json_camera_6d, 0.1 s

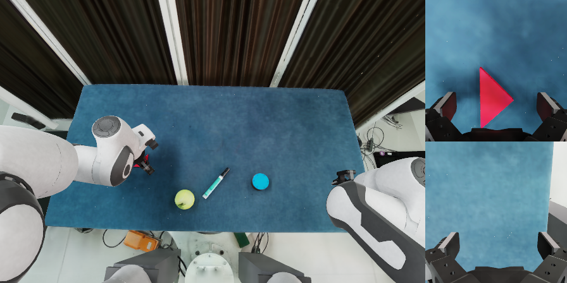R 396 179 723, -1 36 93, -2 93 -36, 85. L -268 80 881, 0 36 93, 70 67 -26, 85. Camera 869, 0 -36 -93
{"right": {"position": [0.396, 0.179, 0.723], "rotation": [1.000, 0.016, 0.000, -0.015, 0.932, -0.363], "gripper": 0.085}, "left": {"position": [-0.268, 0.080, 0.881], "rotation": [0.717, -0.649, 0.255, 0.697, 0.669, -0.258], "gripper": 0.085}}

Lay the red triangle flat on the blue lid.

{"right": {"position": [0.396, 0.180, 0.723], "rotation": [1.000, 0.014, 0.001, -0.013, 0.932, -0.363], "gripper": 0.085}, "left": {"position": [-0.268, 0.082, 0.879], "rotation": [0.717, -0.648, 0.257, 0.697, 0.669, -0.258], "gripper": 0.085}}
